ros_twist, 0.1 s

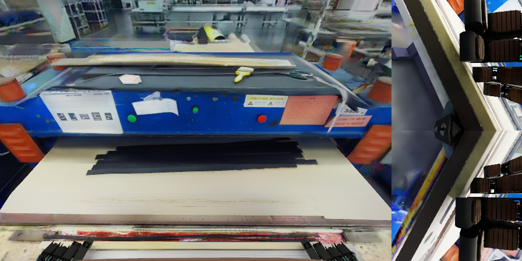R 253 -356 22, 63 -14 -77, -77 0 -63, 32, tips -73 -69 111, -81 -127 117, -44 -103 98, -14 -81 61, 6 -92 53. L 259 342 21, 63 12 -76, 77 -2 64, 33, tips -74 70 111, -76 126 112, -42 105 95, -12 82 61, 8 92 53. Base. Camera 53 0 678, 78 -1 -63, 0 -100 0

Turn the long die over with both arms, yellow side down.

right_twist: {linear: {x: 0.015, y: 0.004, z: 0.046}, angular: {x: -0.01, y: 0.19, z: -0.02}}
right_gripper: {position: 0.005}
right_thumb: {thumb_x: 0.000, thumb_y: 0.000, thumb_z: 0.000}
right_index: {index_x: 0.000, index_y: 0.000, index_z: 0.000}
right_middle: {middle_x: 0.000, middle_y: 0.000, middle_z: 0.000}
right_ring: {ring_x: 0.000, ring_y: 0.000, ring_z: 0.000}
right_little: {little_x: 0.000, little_y: 0.000, little_z: 0.000}
left_twist: {linear: {x: 0.012, y: 0.005, z: 0.049}, angular: {x: 0.03, y: 0.20, z: 0.03}}
left_gripper: {position: 0.005}
left_thumb: {thumb_x: 0.000, thumb_y: 0.000, thumb_z: 0.000}
left_index: {index_x: 0.000, index_y: 0.000, index_z: 0.000}
left_middle: {middle_x: 0.000, middle_y: 0.000, middle_z: 0.000}
left_ring: {ring_x: 0.000, ring_y: 0.000, ring_z: 0.000}
left_little: {little_x: 0.000, little_y: 0.000, little_z: 0.000}
cmd_vel: {linear: {x: 0.000, y: 0.000}, angular: {z: 0.00}}
